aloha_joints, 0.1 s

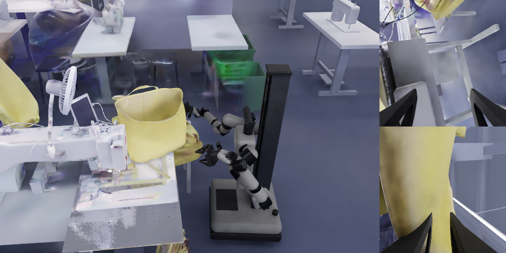R joints -10 34 53 -67 -49 -75 -5, 516 -522 173, 91 30 29, -28 -8 96, 20. L joints 37 60 118 -139 45 -6 -80, 329 275 347, 82 -38 -43, -39 18 -90, 59. Torso joints 166. Base. Camera 324 1696 1517, 3 -82 -56, -100 -4 0
[0.652, 1.053, 2.051, -2.420, 0.793, -0.096, -1.392, 0.66, -0.175, 0.585, 0.926, -1.168, -0.861, -1.308, -0.081, 0.22, 0.166, 0.000, 0.000, 0.000]

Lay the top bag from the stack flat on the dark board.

[0.612, 1.107, 2.083, -2.375, 0.804, -0.080, -1.454, 0.67, -0.127, 0.617, 0.897, -1.260, -0.649, -1.247, -0.213, 0.00, 0.166, 0.000, 0.000, 0.000]
